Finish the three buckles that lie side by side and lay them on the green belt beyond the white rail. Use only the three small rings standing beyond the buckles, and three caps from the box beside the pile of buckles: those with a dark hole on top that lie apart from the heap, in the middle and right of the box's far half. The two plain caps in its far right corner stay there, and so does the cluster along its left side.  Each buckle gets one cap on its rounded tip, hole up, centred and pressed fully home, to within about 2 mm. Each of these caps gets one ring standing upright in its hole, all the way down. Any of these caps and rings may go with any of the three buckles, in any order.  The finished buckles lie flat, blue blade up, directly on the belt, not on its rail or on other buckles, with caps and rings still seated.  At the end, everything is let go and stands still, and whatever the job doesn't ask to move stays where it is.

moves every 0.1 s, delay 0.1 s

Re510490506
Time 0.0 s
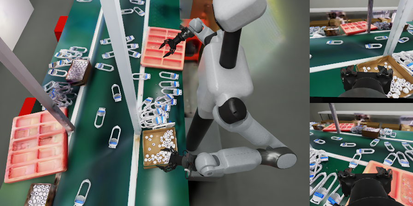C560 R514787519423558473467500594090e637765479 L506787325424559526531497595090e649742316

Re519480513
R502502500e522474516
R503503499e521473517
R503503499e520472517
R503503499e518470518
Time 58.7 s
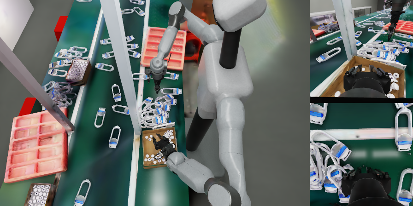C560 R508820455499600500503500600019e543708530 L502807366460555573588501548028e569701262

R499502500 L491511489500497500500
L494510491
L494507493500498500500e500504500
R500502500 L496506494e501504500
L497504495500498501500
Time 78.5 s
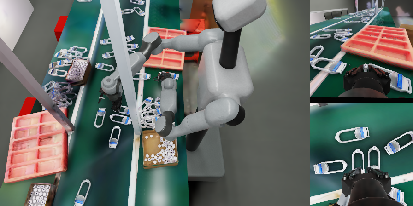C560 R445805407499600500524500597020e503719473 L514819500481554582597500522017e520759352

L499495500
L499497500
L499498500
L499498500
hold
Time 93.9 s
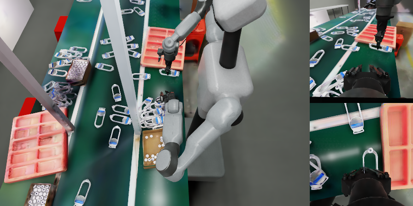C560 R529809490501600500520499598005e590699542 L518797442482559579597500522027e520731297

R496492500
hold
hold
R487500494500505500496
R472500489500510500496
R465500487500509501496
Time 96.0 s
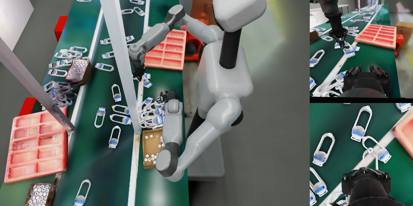C560 R475808470499600501575500567005e541715527 L518797442482559579597500522027e520731297

R468502484500510499496
R467502483500511499496
R468501483499510500496
R468502484499510500496
R467504484500512500496
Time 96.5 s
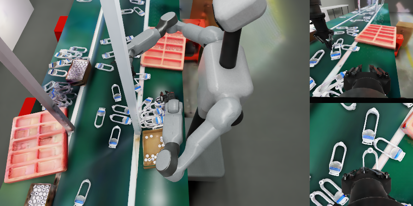C560 R459809463500600501586500552005e529720517 L518797442482559579597500522027e520731297

R469504484500511500496e480517471
R479516488500506500496e489523477
R490532490
R498531495
R500519498
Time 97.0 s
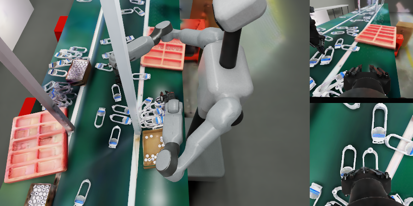C560 R448816459500600501591500540005e522727506 L518797442482559579597500522027e520731297

R500512499e503514495
R500509499e504515496
R503508497
R501504498500500500516
R500502499500500500516
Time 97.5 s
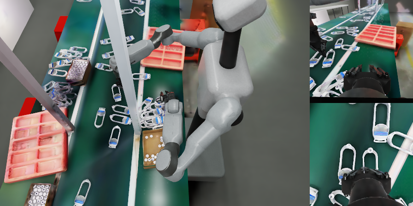C560 R448821459500600501591500540007e523732504 L518797442482559579597500522027e520731297

R500501499500500500513
hold
hold
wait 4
R500491500
R500482500
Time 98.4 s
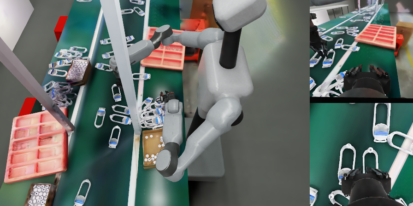C560 R448821458500600501591499540019e523731504 L518797442482559579597500522027e520731297

R499472500
R498467501
R498467501
R499470501
R499483502
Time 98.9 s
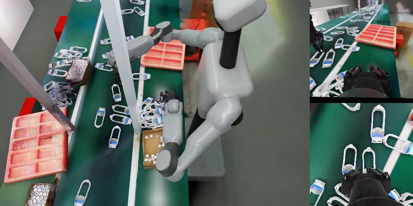C560 R448808458500600500592500540019e522727506 L518797442482559579597500522027e520731297

R499493503
R501499502
R502500502
R502500501
hold
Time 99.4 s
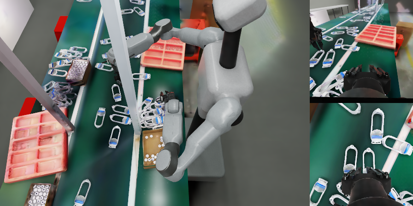C560 R448805458500600501591500540019e521723507 L518797442482559579597500522027e520731297

hold
hold
hold
hold
hold
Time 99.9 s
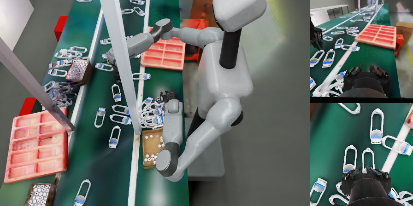C560 R448805458500600501591500540019e521723507 L518797442482559579597500522027e520731297

hold
hold
hold
hold
hold
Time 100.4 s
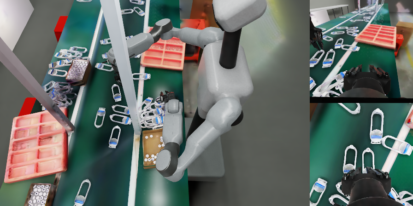C560 R448805458500600501591500540019e521723507 L518797442482559579597500522027e520731297

hold
hold
hold
hold
hold
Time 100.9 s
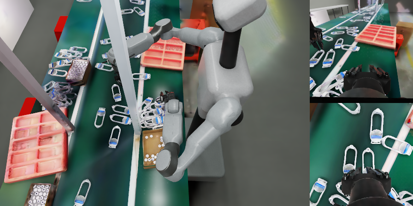C560 R448805458500600501591500540019e521723507 L518797442482559579597500522027e520731297

done
